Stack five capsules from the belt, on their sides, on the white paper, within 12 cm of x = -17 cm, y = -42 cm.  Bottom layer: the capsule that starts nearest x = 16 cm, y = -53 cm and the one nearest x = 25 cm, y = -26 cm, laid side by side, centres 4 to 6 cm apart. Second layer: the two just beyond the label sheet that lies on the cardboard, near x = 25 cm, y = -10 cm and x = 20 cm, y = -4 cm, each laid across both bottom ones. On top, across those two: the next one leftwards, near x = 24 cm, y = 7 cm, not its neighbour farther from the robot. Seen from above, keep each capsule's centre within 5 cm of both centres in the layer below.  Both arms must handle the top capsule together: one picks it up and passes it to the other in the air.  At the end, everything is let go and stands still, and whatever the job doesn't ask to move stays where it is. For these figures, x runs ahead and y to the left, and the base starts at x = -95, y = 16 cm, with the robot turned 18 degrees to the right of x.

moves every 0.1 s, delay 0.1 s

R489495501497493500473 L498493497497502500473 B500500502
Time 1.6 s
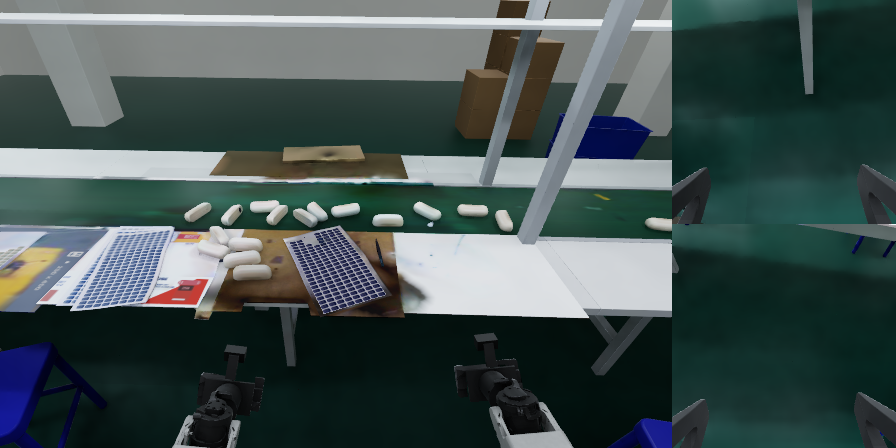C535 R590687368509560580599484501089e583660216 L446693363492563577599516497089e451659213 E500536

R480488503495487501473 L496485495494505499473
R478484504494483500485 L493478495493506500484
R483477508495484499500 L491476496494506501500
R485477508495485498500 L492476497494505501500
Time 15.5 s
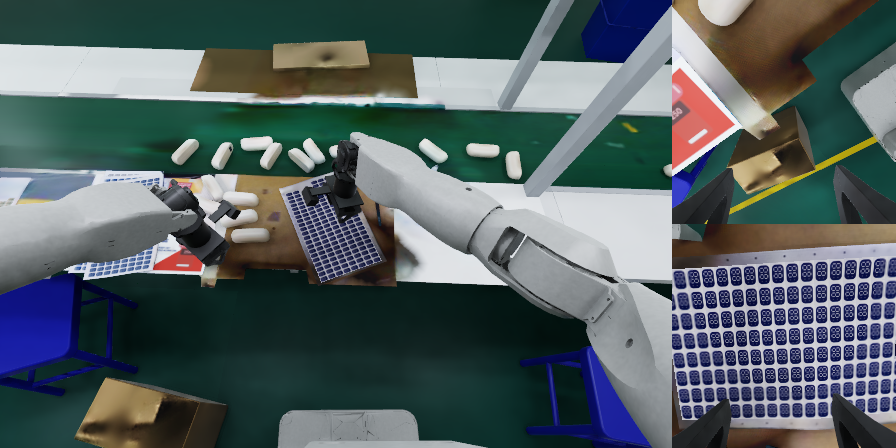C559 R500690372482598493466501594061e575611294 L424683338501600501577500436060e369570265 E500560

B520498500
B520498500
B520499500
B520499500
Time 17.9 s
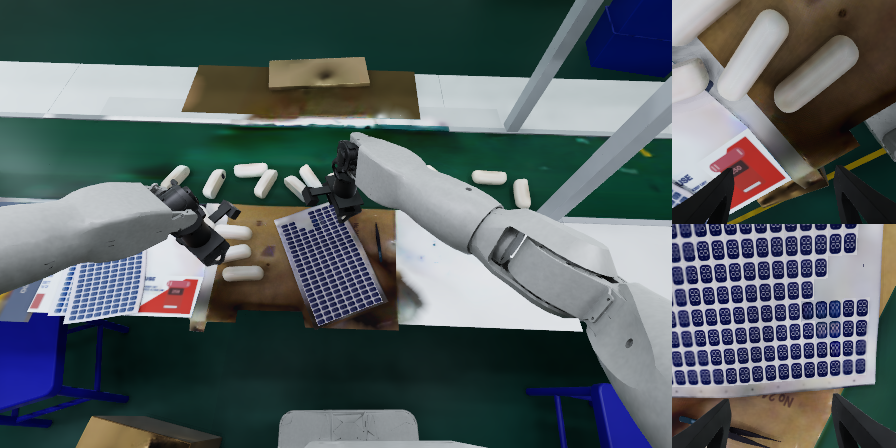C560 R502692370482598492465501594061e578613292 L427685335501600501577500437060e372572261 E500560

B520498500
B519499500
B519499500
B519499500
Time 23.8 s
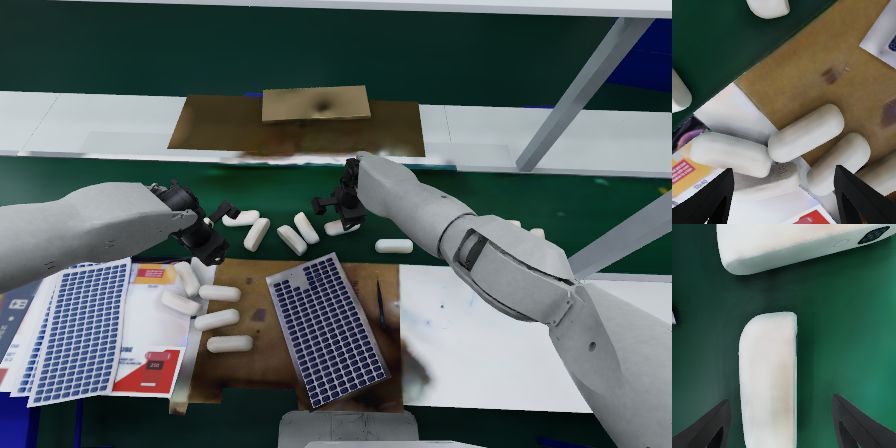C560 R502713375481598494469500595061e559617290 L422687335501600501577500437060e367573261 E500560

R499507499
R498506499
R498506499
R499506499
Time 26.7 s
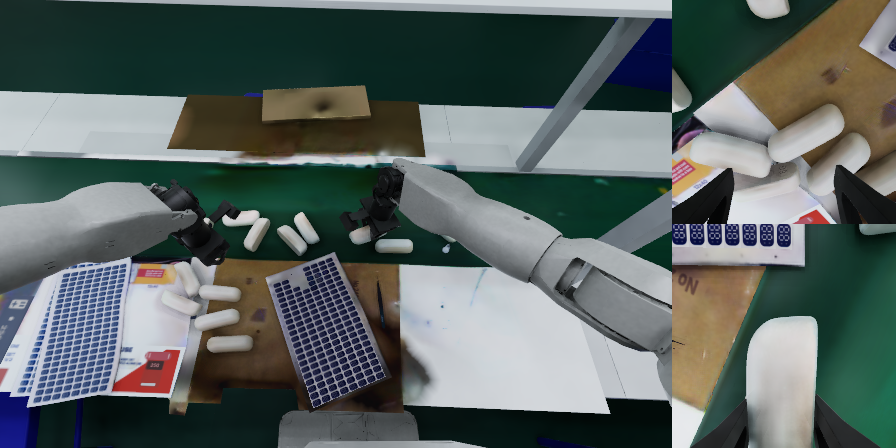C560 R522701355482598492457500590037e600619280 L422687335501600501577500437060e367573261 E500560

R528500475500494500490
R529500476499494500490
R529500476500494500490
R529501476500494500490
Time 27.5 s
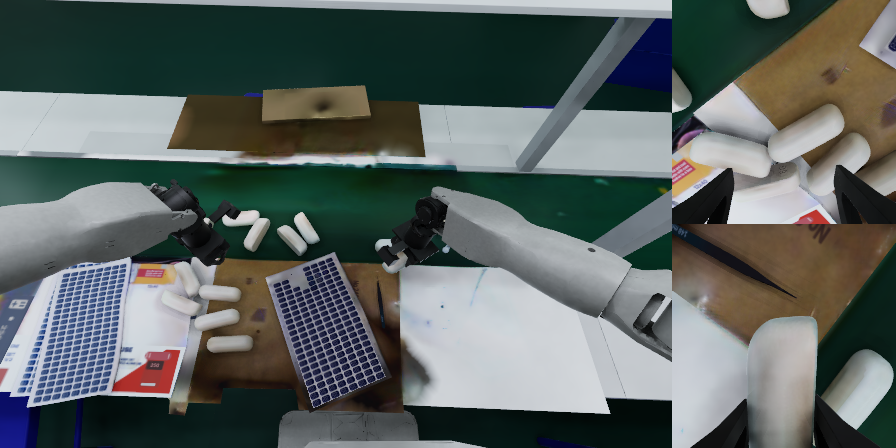C560 R541703338484598489443500582037e620617268 L422687335501600501577500437060e367573261 E500560

R528501474499494500490
R530500476500495500490
R529499477500495500490
R528500476500495500490
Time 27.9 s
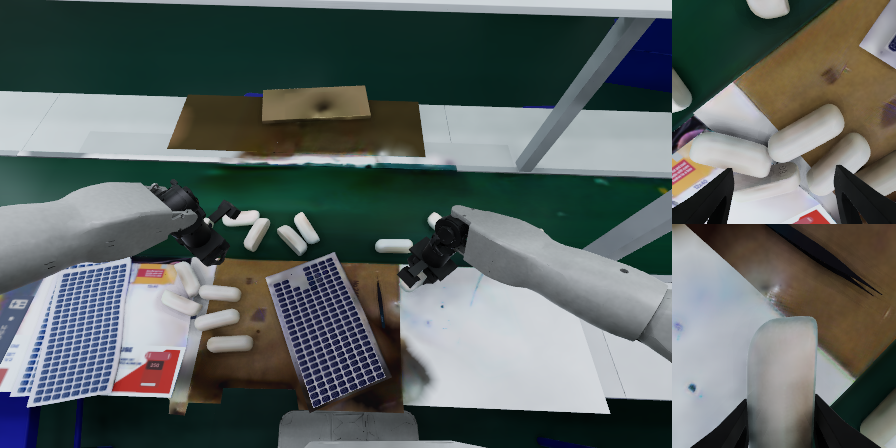C560 R553705326485598486436501577037e631614259 L422687335501600501577500437060e367573261 E500560

R528501476500495500490
R527503476500496500490
R527506476500496499490
R518506482
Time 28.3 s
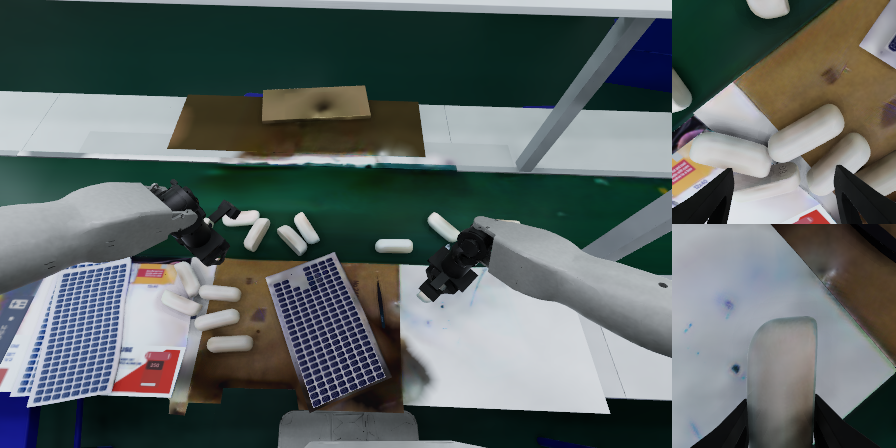C560 R562705321485598487432499574037e638611254 L422687335501600501577500437060e367573261 E500560

R513509486499498500490
R510511490
R510512490500498500490
R508506493
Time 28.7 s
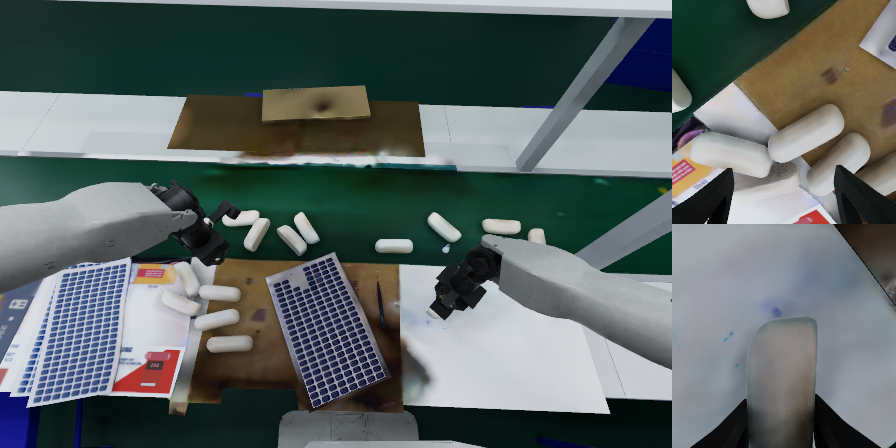C560 R566711313485598485430500571037e641610249 L422687335501600501577500437061e367573261 E500560

R507506497
R504507499
R503509499
R502507499
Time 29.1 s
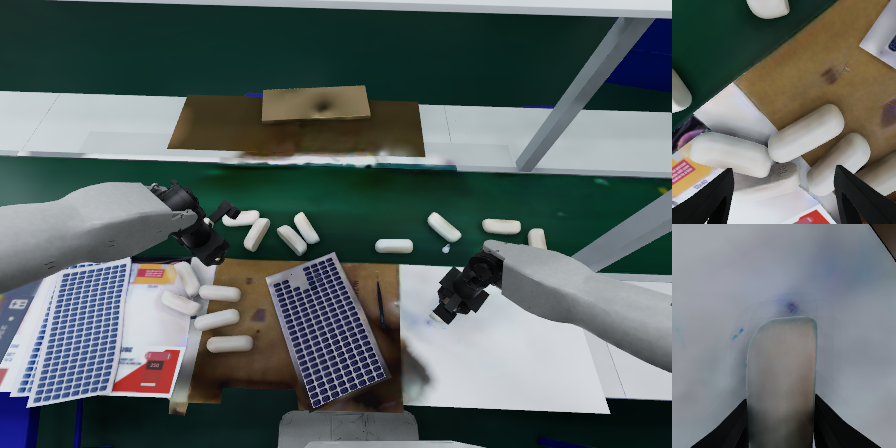C560 R569714312486598486429501571037e641610248 L422687335501600501577500437061e367573261 E500560

R499506499
R500506498
R501506498
R501505498
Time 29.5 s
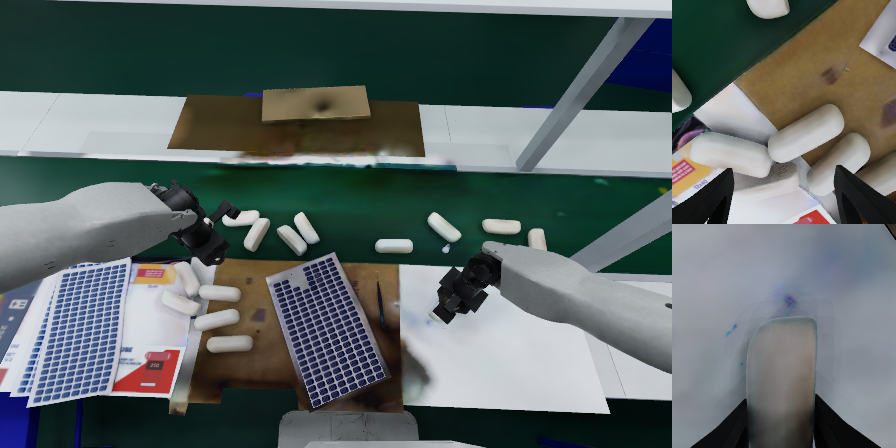C560 R569716313486598486429500571037e641611249 L422687335501600501577500437061e367573261 E500560

R500502500
hold
hold
hold
R499499500500500501514
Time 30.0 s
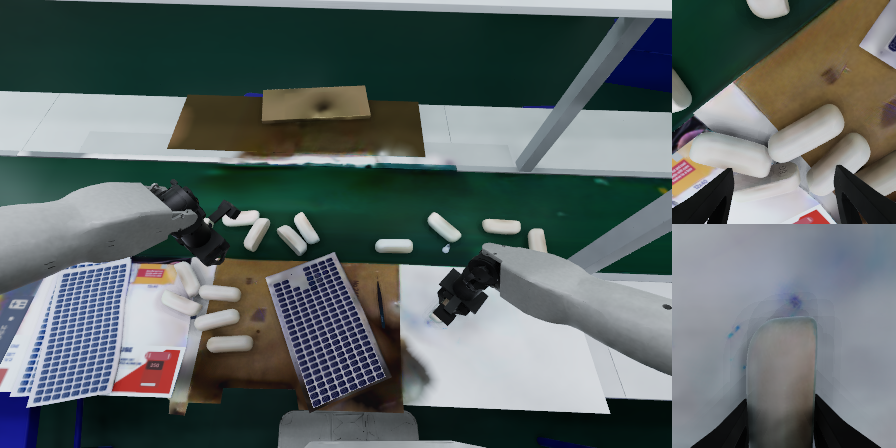C560 R570717312486598486429500571037e640611249 L422687335501600501577500437061e367573261 E500560

R500499500500500500513
R500493499500500500510 L511501507500503500500
R501486499 L521503515500507499500
R502476500 L529504519500513499500
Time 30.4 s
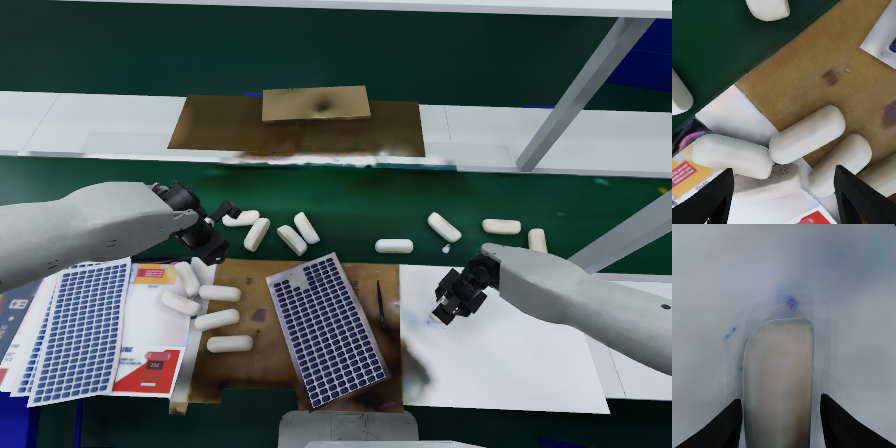C560 R569717312486598486429500570048e640611248 L424687336501600501576500435061e368574263 E500560

R502469499 L529504518500517499500
R504468508500504500500 L525503516501519499494
R505468520500507500500 L521503515501518499494
R504475528500513501500 L519503514501518499495
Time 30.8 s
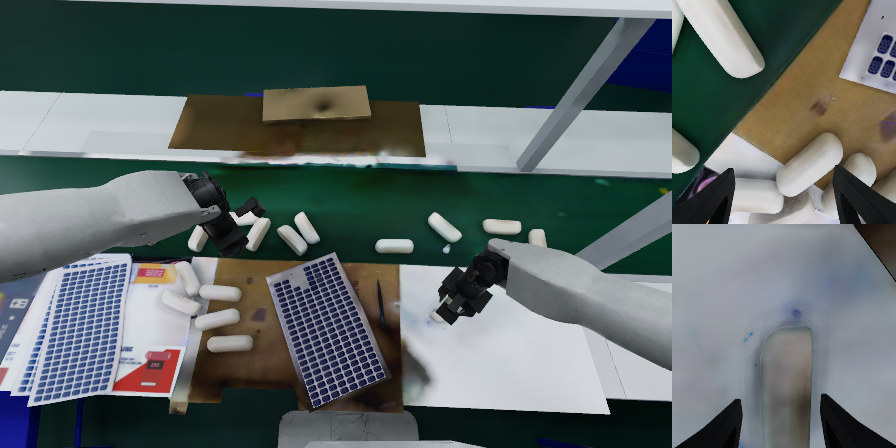C560 R569707313485598484432501573048e643608248 L435689343503600501555500417055e375577271 E500560

R503483530500517501500 L517503514501518499500
R504491527499519501514 L517503513500518499500
R504495524499519502514 L519503511500518499500
R502496522499519502509 L519502511501519499500
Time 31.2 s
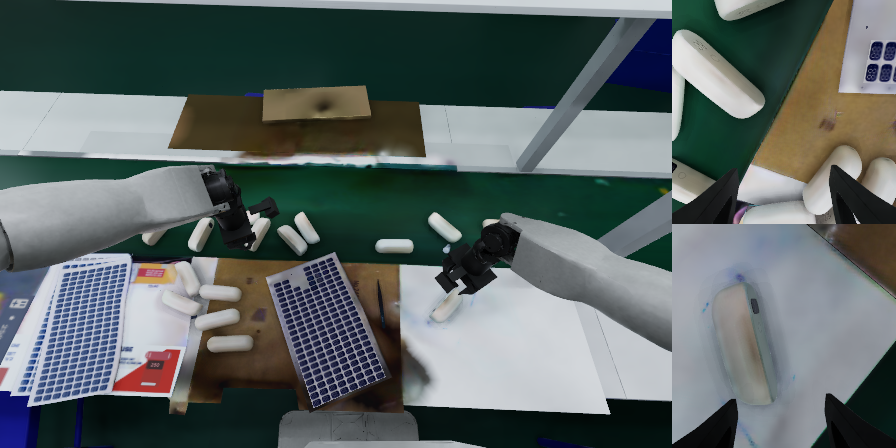C560 R570702325479597489452500588060e642608250 L441691348504600501533500405055e380579276 E500560

R502497521499519502500 L518502511500519499500e512509508
R502498520499518502500 L516503510500518499500e513510507
R502498519499518502500 L516506509500518498500
R502498519499519502500 L516506506499518499500
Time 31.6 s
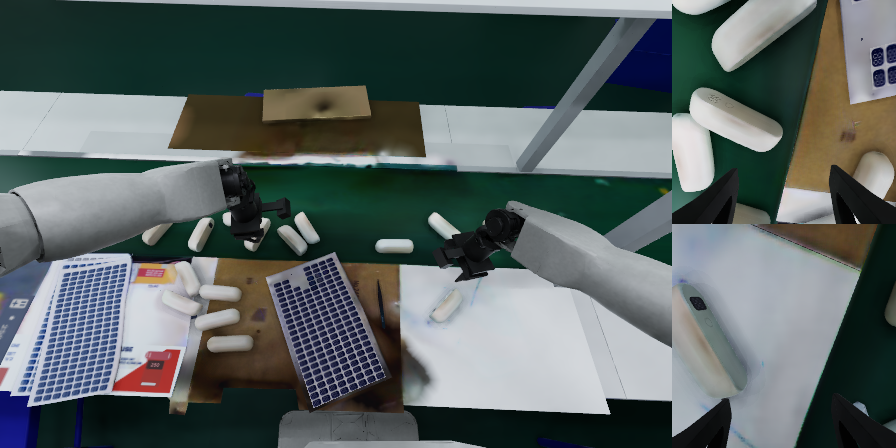C560 R571701334475597495477499597061e640610251 L447692353506600501507500400055e385582280 E500560

R502498519499519502500 L516502510499518499500e514510508
R501499518499519502500 L518498515500519499500e514514505
R501498517499519502500e491511497 L517499516501518498500
R501498517499518502500 L515509504498518499500
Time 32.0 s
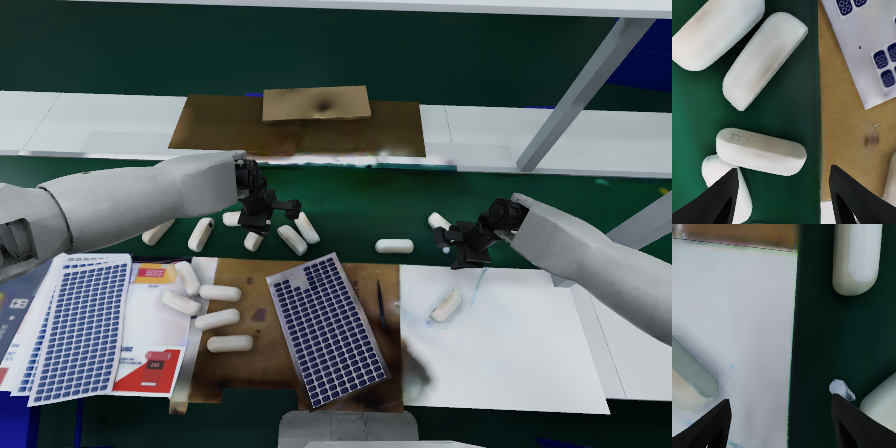C560 R572700342472596501501499600061e638612252 L453692358508600500483501401055e390585283 E500560

R500500516499518503500 L515507505499518499500e516514505
R500501516499519503500 L517502511500519500500e517517504
R500501515500519502500 L519503510500518498500
R501498518500519502500 L517509504497518500500
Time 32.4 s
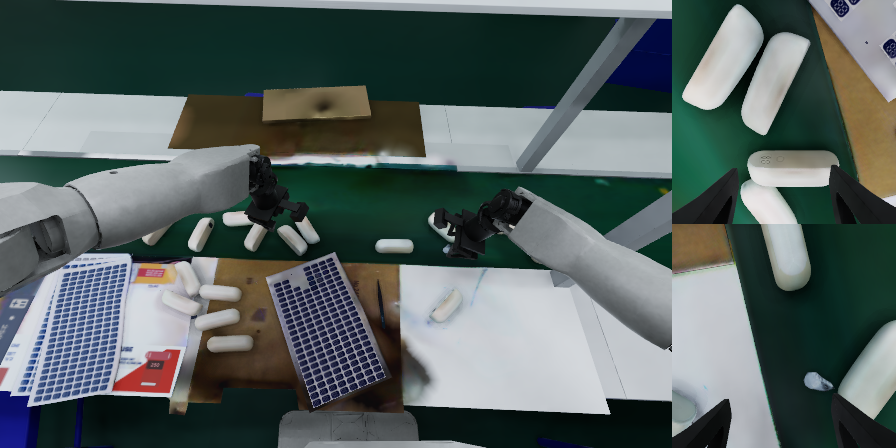C560 R572700351471595511531499595061e633617251 L459693362508600497456501410055e397590286 E500560

R500498518500518503500 L517506508498518500500e521515506
R501498520500518503500 L519502513499519499500e523519504
R500499519500519502500 L522504511499518498500
R500499520500518502500 L519511505498518500500
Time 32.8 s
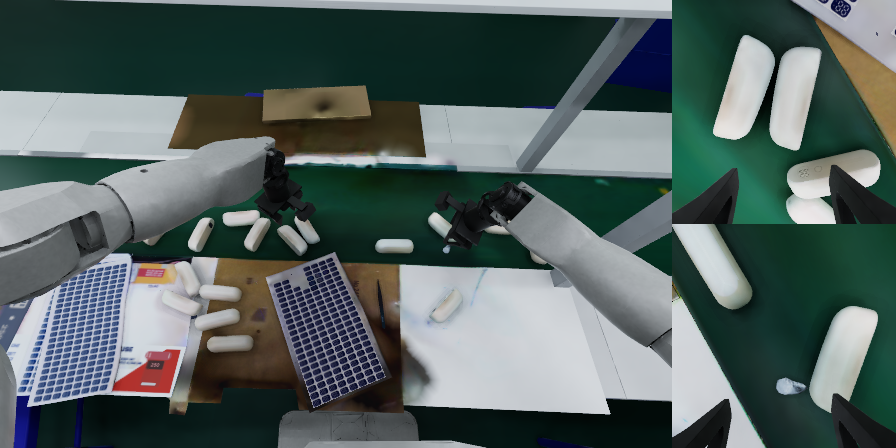C560 R574699360472594520555499583061e628622251 L465694367508599493434501425055e405595289 E500560

R497499518500515502500 L518507507499516500500e525514505
R498499513500511502500 L516501509500511499500e520515501
R498499511500508502500 L513503505499508499500
R499499509500507501500 L508508499498507501500
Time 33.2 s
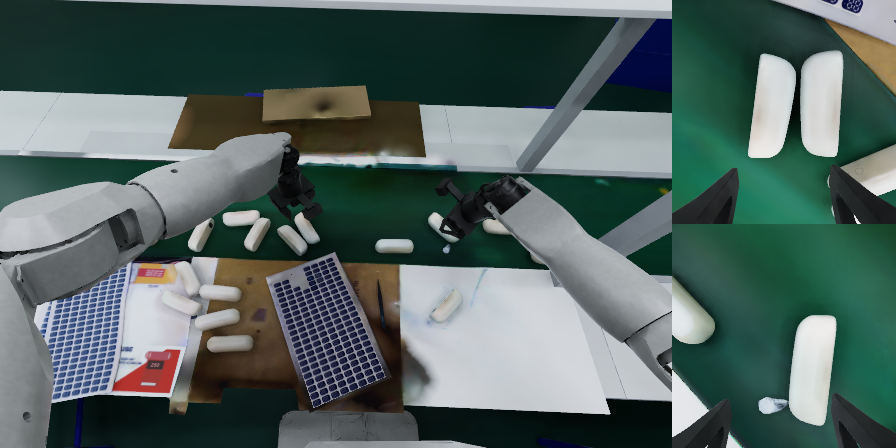C560 R573699366474593525568499573061e622626252 L472696370508599492421501438055e413599291 E500560

R502499509500506501500 L506504502499506501500
R499497507500505501500 L506501504499505500500
R500498507500505501500 L507500504499504500500e511507500
R500497507500504501500 L507500504500504500500e511508499
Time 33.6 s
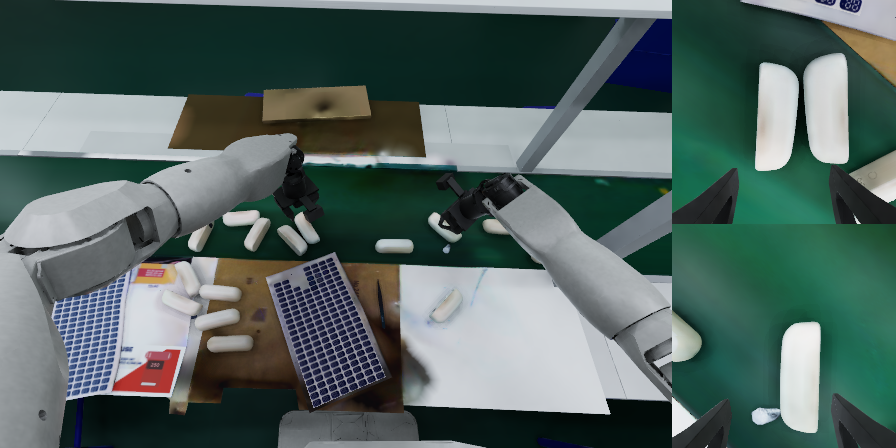C560 R573698370476593528574499567061e619628253 L473698371506599490417499444055e417600293 E500560

R500498507500504501500 L508502502500504499500
R501497505500504501500 L505504499499504500500
R500497503 L502503499
R499498500e504494503
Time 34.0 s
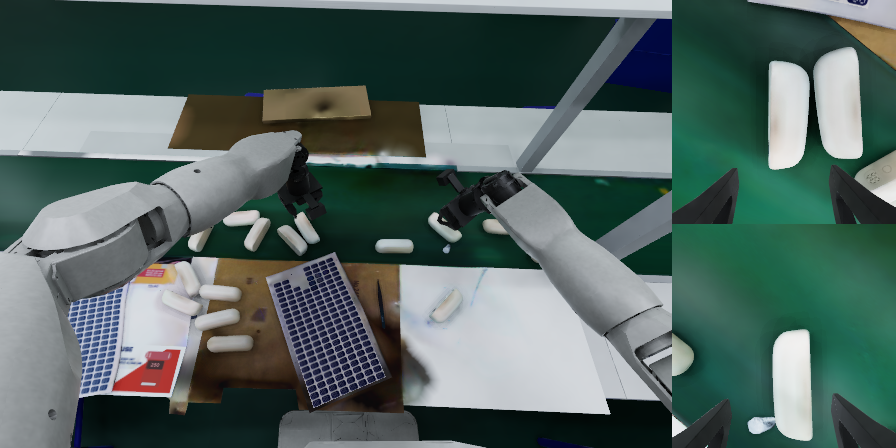C560 R573698372476592530577499564061e617629254 L475698372506599489415500447055e419601293 E500560

Re505494502
R502498499
R504496502
R502497501
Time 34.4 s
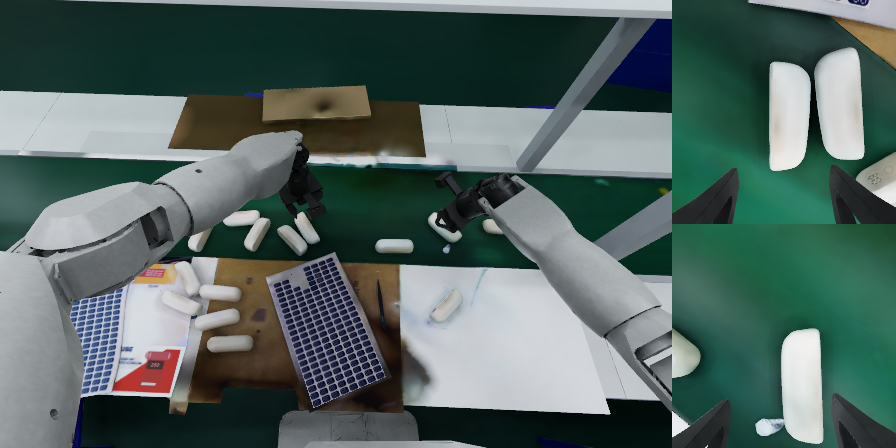C560 R573700371476593529577501564061e617629254 L475698373506599489415500447055e420602293 E500560

R500498500
R500497500
R500497500
R500498500
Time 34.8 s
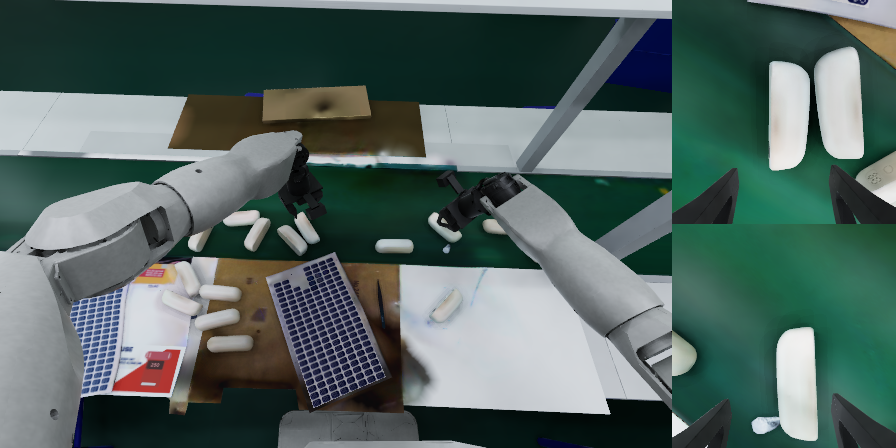C560 R573699371476593529577501564061e617629254 L475698373506599489415500447055e420602293 E500560

R499498501
R499498500
R499498500
L500498500
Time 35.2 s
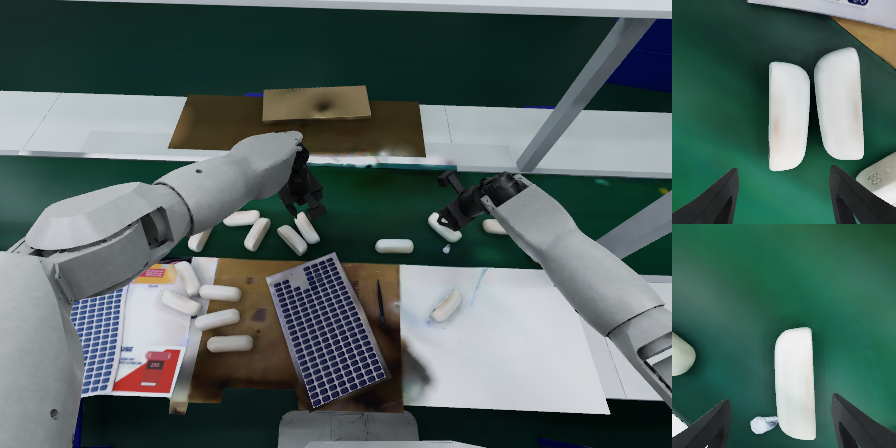C560 R574699371476593529577500563061e618628254 L475698372506599489415500448055e420602293 E500560

L500498500
L500498500
hold
L500498500
hold
L500498500
hold
L500498500
L500498500
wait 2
R501502500 L501511499
R503504501500499499500 L502524497
R503507501 L503534494500501501500
R504506503 L505536490499502500500
R504505503499499500500 L505528493
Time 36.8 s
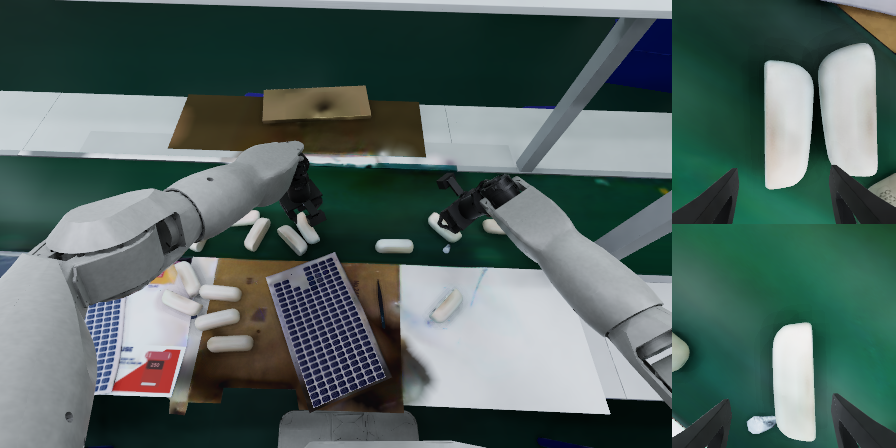C560 R575702371477593528577500564061e617628254 L475709371506599490414499448055e425606292 E500560

R503505503 L503520498e518513495
R503505504 L502512500e514510496
R503505504 L502508500
R503506502500499499500e501494506 L506504500
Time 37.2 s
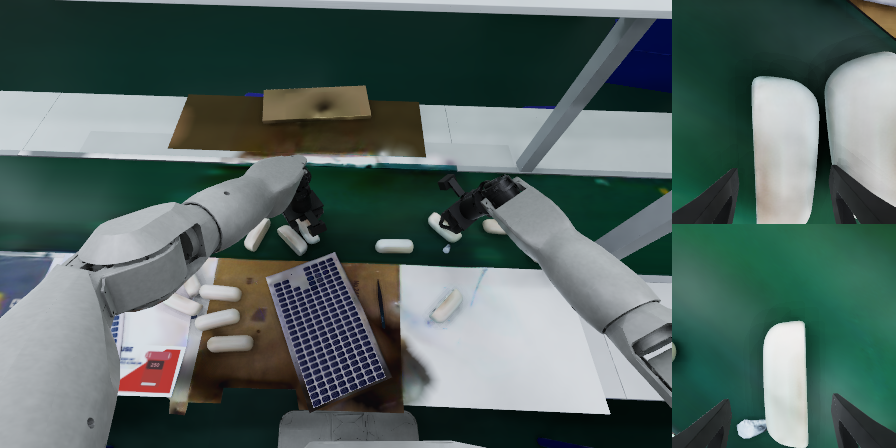C560 R576705372476593527577500564061e617628256 L475716371505599489414499449055e430610291 E500560

R502506502e502493506 L509500505
R505504504 L511498506
R507503505 L513497506
R506510504 L504498504
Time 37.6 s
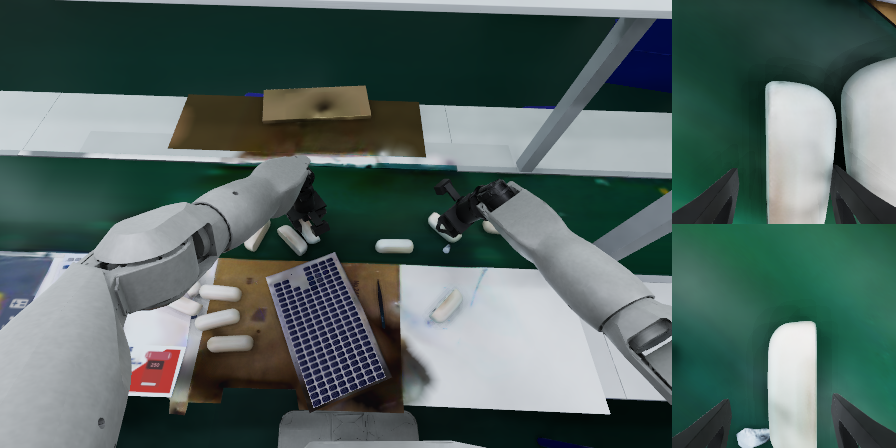C560 R576709372476594526575501566061e616627257 L477717372505599489414499448055e434611291 E500560

R501515502 L495499502
R500516501 L490498501
R497511500 L489499500
R498508500 L492501501
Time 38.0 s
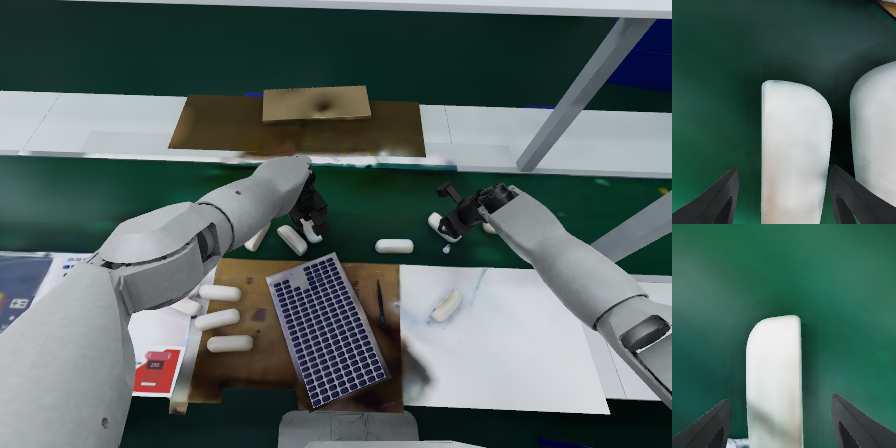C560 R577714372476593527576501565061e614628258 L476717372506599489414499448055e435611292 E500560

R500507501 L499503501
R501507501 L502504501
R501507501 L505504500
R499506501 L504504500
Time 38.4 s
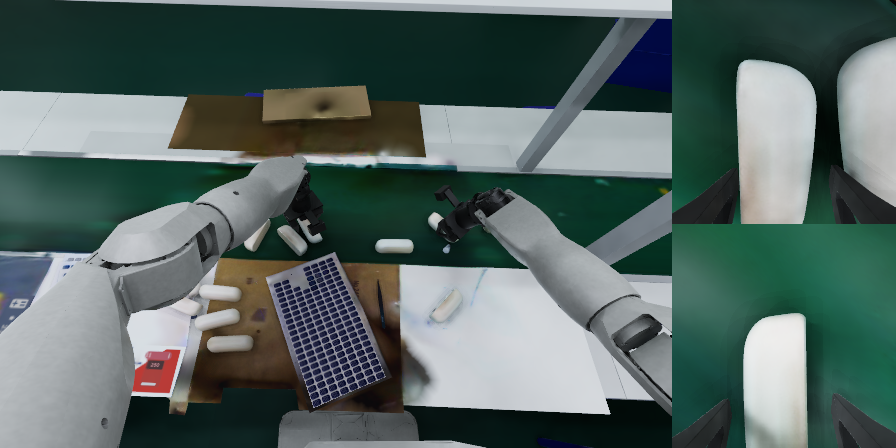C560 R578717372477593527576500565061e613629258 L475718373506599490414500448055e435611292 E500560

R500505502 L501505499
R500504502 L500504499
R501501502500499500466 L501502499500500500473
R500498501500499500466e502495504 L501500500500500500473
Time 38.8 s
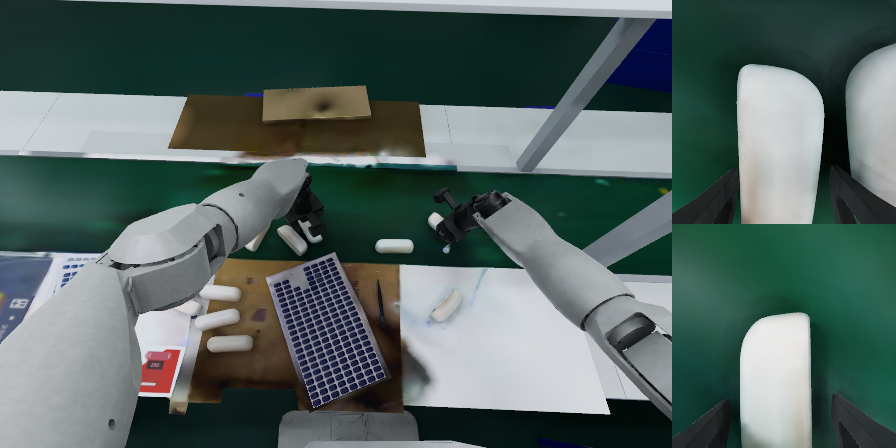C560 R577720373476593527576500565049e611629259 L475720373506599489414500448043e437612292 E500560

R501497501500500500478 L501498500500501500485
R500496502500500500490 L501499500500500500490
R501497501500500500490 L501499500500500500490
R500498500500500500490 L501499500500500500490
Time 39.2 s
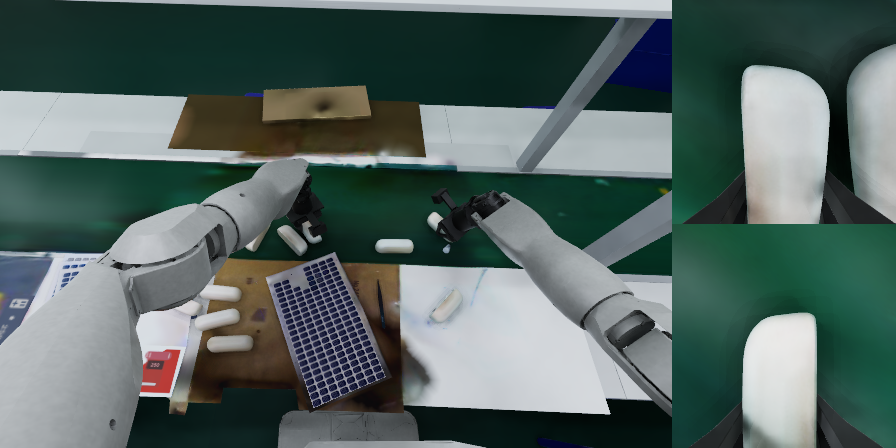C560 R577720373476594526575501566038e611629260 L475720373506599489414499449038e437612292 E500560

hold
hold
hold
R500498501
L501498500
R500498501
R500498501
R500498501
R500498500
R500498500
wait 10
R500494500 L500494500
R500488500 L500488500
R502476498 L500480500
R501465498 L496475501
R502461492501494500490 L495472502
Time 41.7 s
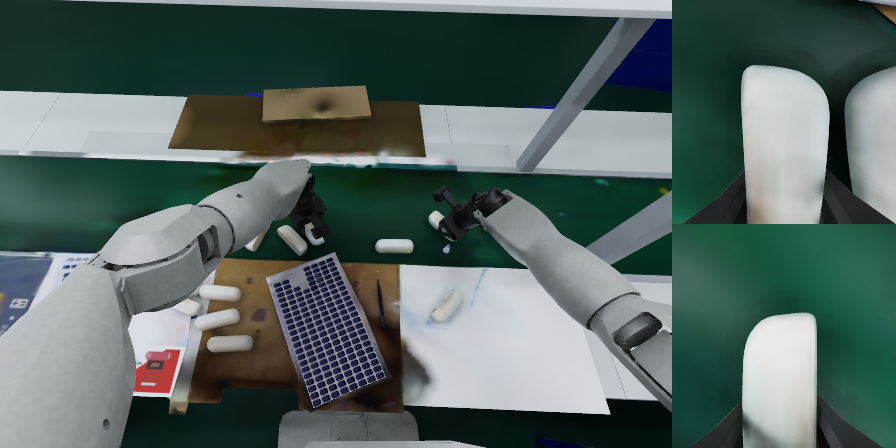C560 R576715372476594526575501566038e615627259 L477718370506599488413499450038e434611291 E500560

R503463486501489499490 L497468504
R506471477500485499490 L500469501501497500490
R507478471500482499490 L502471497500495500490
R506486469501480499490 L504476492500494500490
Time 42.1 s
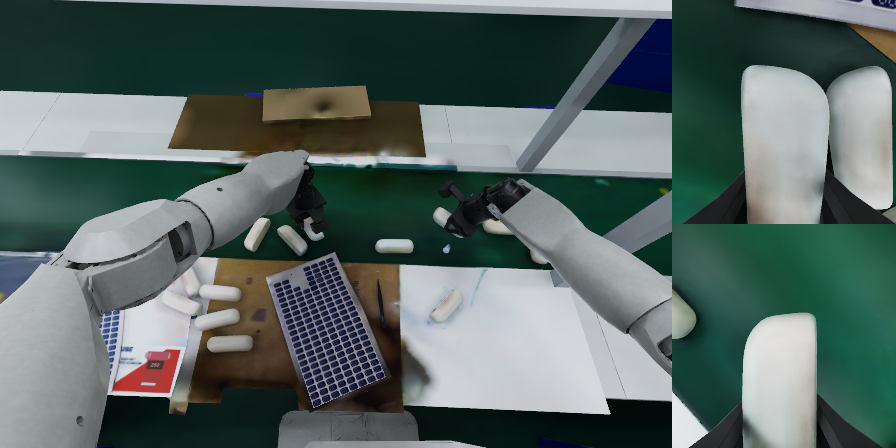C560 R576702363471594520561502579038e627621255 L478708369506599489415499447038e425608291 E500560

R506490469501480499490 L505478490500494501490
R505494471501480499490 L507482486500493500490
R504495472501480499490 L508485484500492500490
R504495474501480499490 L508488482500492500490
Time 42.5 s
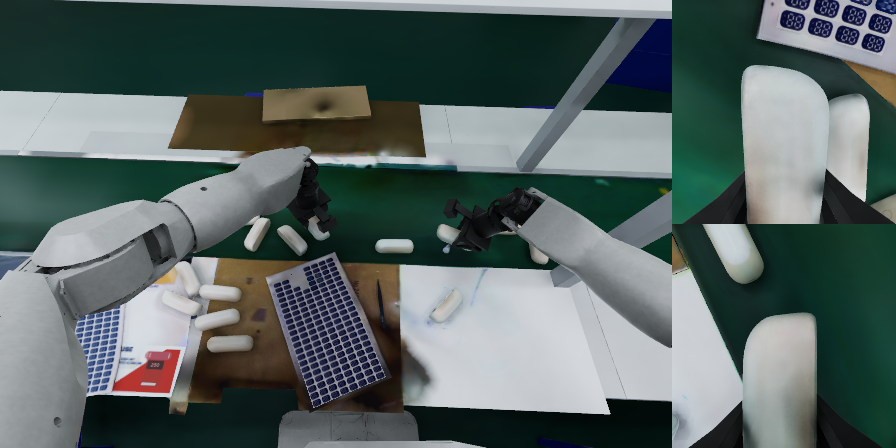C560 R578701352467594513540501592038e636615251 L481702365507599490420500440038e419607289 E500560

R503495473501480500490 L508494479499492501490
R503495474501480500490 L509496479499491500490e491508488
R503496474500479500490 L510496480499491500490e492508488
R503496475500480500490 L511497478499491500490
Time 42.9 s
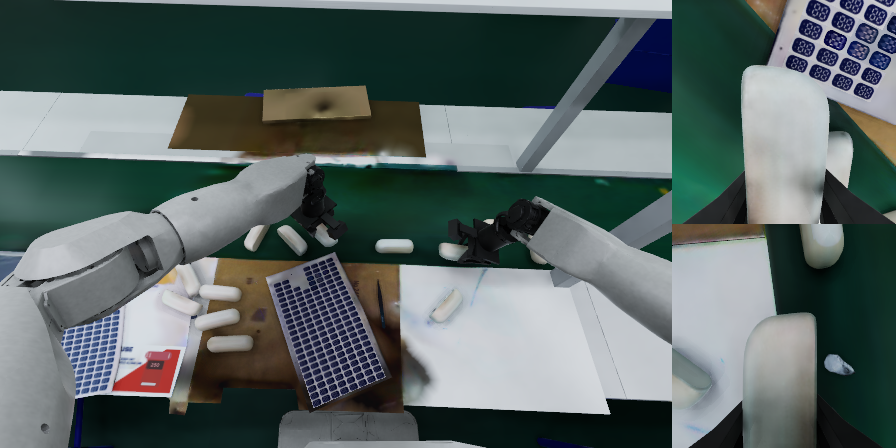C560 R578701341464593503512501599038e641610248 L486700358509599491429500430038e415609285 E500560

R502495476501480500490 L508498478499491501490
R501495474501480500490 L509497479500491500490
R502496473501480499490 L509496479499491500490
R502497472501480499490 L510495480499491500490
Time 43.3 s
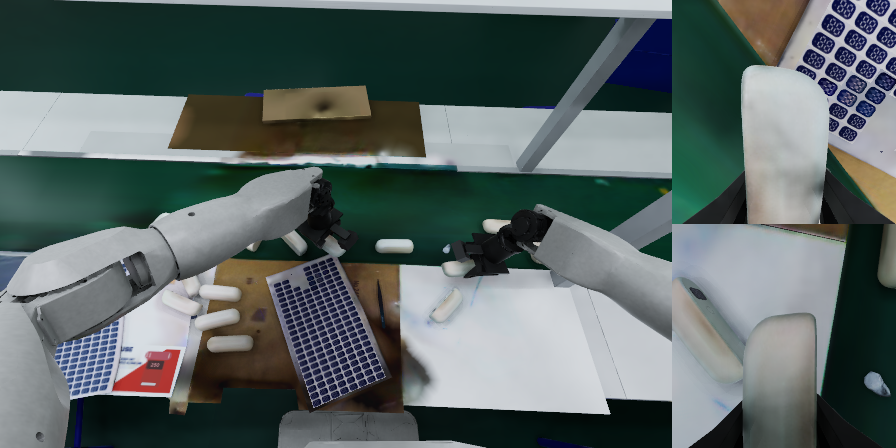C560 R578701330465593493484501599038e645606246 L490701350509599492438499422038e412612281 E500560

R502497471500479500490 L510495481499491500490
R502497470500479500490 L511495480500492500490
R502497470500480500490 L511496479500492500490
R501501468500480500490 L510497479499492500490
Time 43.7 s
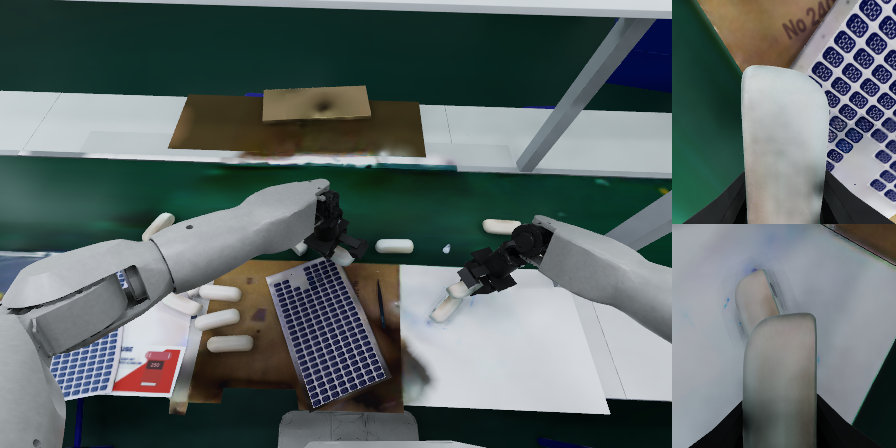C560 R579701318468593484456501590038e648603244 L494700342509599494448499415038e410614278 E500560

R502506467500480500490 L510497480499492500490
R501513472500483500490 L510496483500493499490
R501516478500487500490 L509495485500495499490
R500515485500490500490 L506495487499496500490
